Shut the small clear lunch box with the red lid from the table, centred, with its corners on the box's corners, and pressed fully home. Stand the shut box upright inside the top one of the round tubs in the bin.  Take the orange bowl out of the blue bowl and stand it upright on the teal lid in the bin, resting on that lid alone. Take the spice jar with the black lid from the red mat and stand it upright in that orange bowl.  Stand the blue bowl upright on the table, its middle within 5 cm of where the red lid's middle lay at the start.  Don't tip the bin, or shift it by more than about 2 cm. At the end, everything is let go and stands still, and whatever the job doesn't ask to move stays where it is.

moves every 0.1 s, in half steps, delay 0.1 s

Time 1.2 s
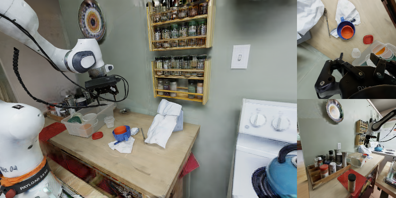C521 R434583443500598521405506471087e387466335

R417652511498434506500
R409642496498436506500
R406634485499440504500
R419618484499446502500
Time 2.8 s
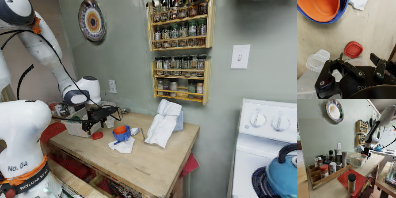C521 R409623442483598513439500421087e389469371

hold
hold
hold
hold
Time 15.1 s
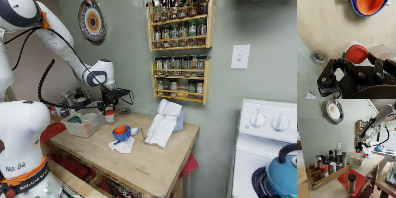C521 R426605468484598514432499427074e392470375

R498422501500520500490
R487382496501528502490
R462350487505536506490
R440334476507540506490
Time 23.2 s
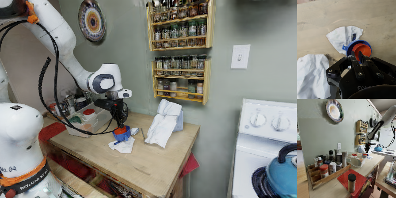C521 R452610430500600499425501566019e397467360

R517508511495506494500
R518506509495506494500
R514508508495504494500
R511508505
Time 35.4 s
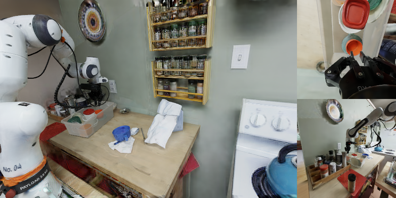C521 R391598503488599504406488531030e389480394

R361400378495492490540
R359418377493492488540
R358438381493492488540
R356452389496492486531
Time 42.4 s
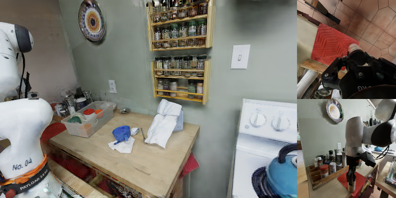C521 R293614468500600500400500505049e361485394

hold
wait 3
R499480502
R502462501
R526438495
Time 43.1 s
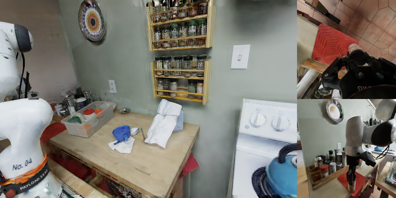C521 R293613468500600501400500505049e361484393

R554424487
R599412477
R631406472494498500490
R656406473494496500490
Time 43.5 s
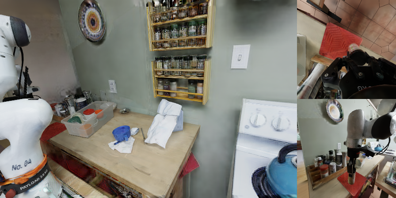C521 R304601469500600503400500507049e367478385

R665410478494496500490
R667416487495496503490
R666424497495496503490
R662432510495494503490
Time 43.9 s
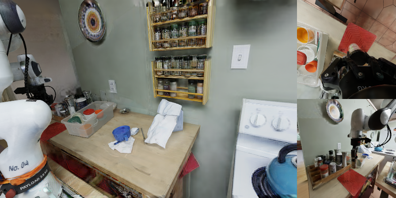C521 R330589470502600503400501508049e375470373

R658436522494494505490
R652444536494494505490
R648450550494494505490
R641462567494494507490
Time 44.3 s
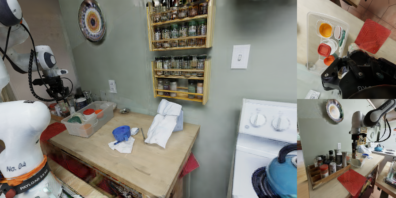C521 R357580475503600503400502508049e380468367

R634468583494494507490
R626484602494494507490
R622502617494494507490
R606536627492494506490
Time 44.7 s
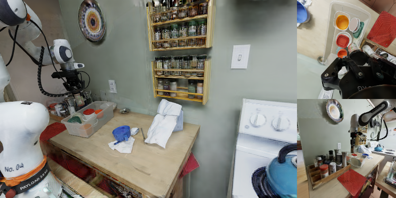C521 R380574486502600504400502508049e384469372

R594564632492492506490
R563592610492492506490
R540608591493492504490
R516602565494492505490
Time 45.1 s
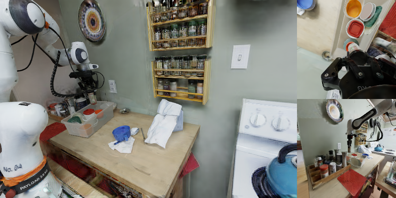C521 R393584498501600501400501508049e388475385

R502586551497494503490
R497554537499494502490
R499528531501494502490
R498512529501494502490
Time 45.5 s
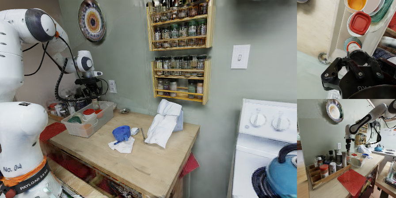C521 R394594501501600499400501508049e389479392

R498506527502494501490
R499506525501494502490
R498510522501494502490
R499510518501494502490
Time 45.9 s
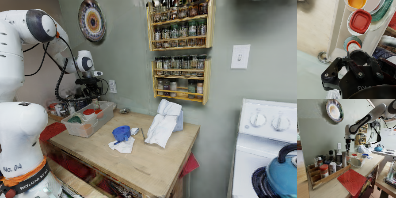C521 R394593503501600500400501507049e389480393

R498510514
R497508510
R496504505
hold
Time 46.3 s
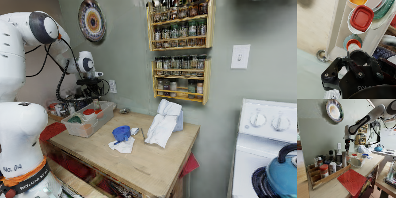C521 R394595505500600500400500505049e390481395

R498496499
R499496498
R499496498
R497498495
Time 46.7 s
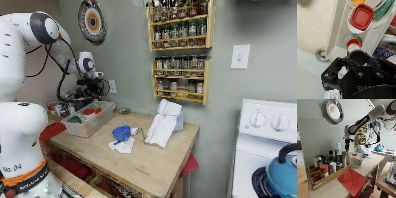C521 R394595505499600500400499505049e390482396

R497498495
R497498495
R499498496
R499498496
R499498496
R498512499
R497526503
R497546503
R497562503
R499570504
R498568506
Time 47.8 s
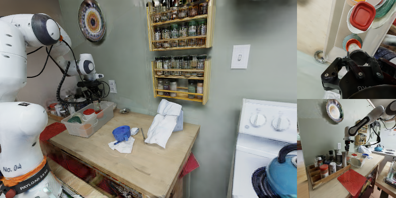C521 R393601505499600500400499505049e390483397

R500560506
R500550506
R501540504
R501532504
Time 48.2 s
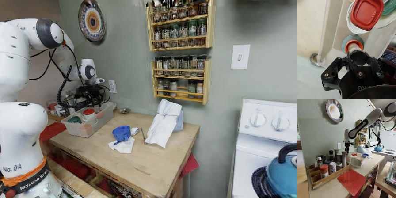C521 R393608505499600500400499505049e390485400

R501524502
R501516502
R501512502499500498524
R501510502499500498524
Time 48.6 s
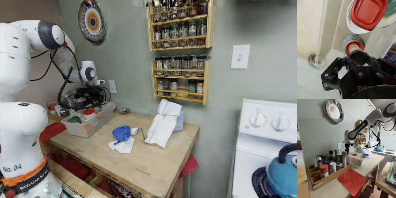C521 R393609505499600500400499505049e391486401

R501510502499500498524
R501510502499500498518
R501510502499500498510
R501510502
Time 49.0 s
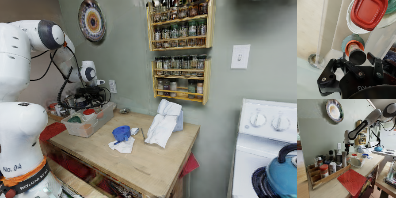C521 R393610505499600500400499505073e391486401

R501508502
R503506505
R503502505
R503500505
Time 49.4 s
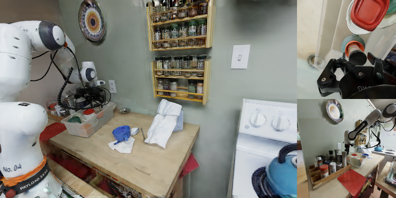C521 R393611505499600500400499505073e391487402

hold
hold
hold
hold
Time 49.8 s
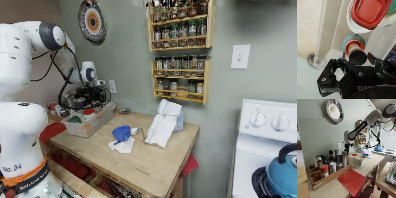C521 R393611506499600500400499505073e390487402

hold
hold
hold
hold
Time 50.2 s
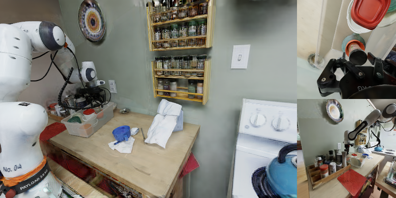C521 R393611506500600500400500505073e390487402

R501478498
R501456498
R505434491
R508416479498502499500
R533418445498506499500
R557426415498508501500
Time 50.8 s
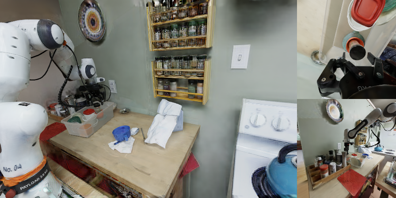C521 R395603507501600502400500506073e391484398

R587448375496510501460
R606462346495510503460
R616476328497510503460
R617482324499510504468
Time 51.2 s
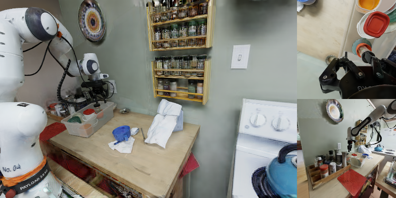C521 R411597492502600499401503514052e393477388

R612490327503510505478
R606494331505510506487
R603500334505510506500
R602502338505510504500
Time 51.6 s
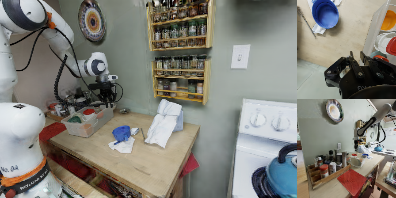C521 R431597469503600497402503522029e395471376

R601508342507510504500
R602510346507510504500
R597518354508508502500
R593524361506508502500
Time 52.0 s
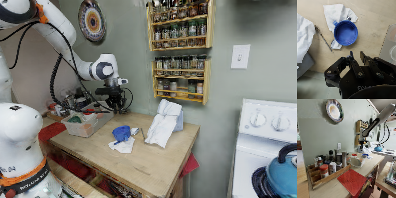C521 R450600447502600497405503530029e397468367

R574532384506506502500
R559540405504504499500
R532546441504502499500
R512552466504502499500
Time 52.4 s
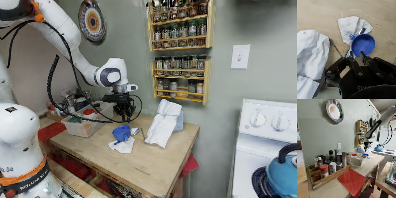C521 R462606432502600498407502536029e400468364

R503540484
R498528493
R499514496
R499506496
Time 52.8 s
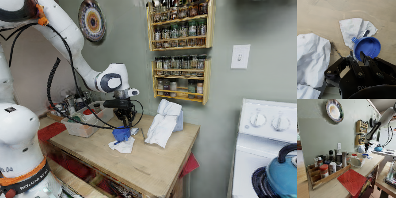C521 R462610431502600498407503537029e401469365

hold
hold
R497502495
R495500496
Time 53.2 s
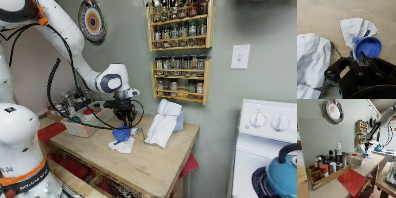C521 R462611430502600498407503537029e401469366

R494500498
R495498503
R495496503
R498496501
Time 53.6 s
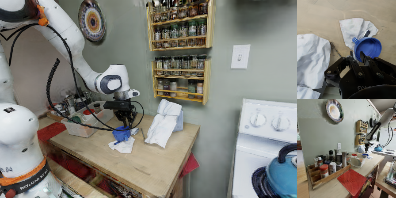C521 R462611430502600499407502536029e401469366

R498496499
R500496500
R500496500
R501510498
R501524498499500498500
R501538498
R501550498
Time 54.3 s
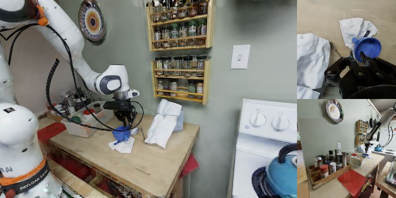C521 R461612430502600500407502536029e402469366

R504554501
R506556502
R507548504
R507542504
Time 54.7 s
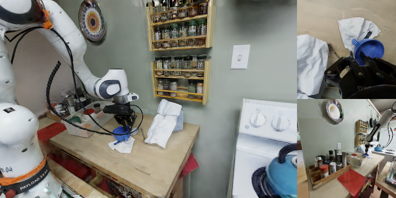C521 R461618429503600500407503536029e403470369

R507530504
R507522506
R508516507
R508514507
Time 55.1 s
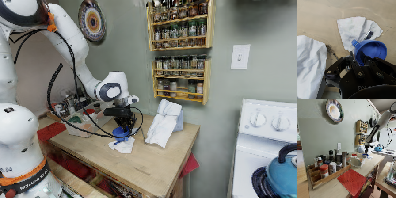C521 R461620429503600500407503536029e404471371

R508514507
R508514507
R508512507
R507510506
R505506504
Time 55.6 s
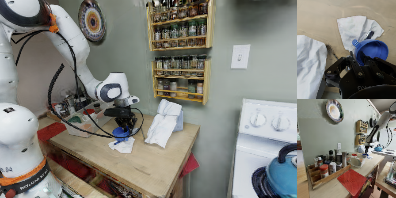C521 R462621430503600499407503536029e405472373

hold
hold
hold
R498496499
